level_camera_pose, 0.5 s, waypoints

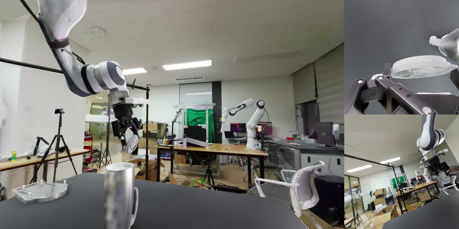R -172 71 591, 28 96 7, -31 16 -94, 85. Camera 366, 0 -9 100, 100 -1 0
R457518398528596507469516406085

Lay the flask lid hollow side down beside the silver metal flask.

R437528394557582499479513403070
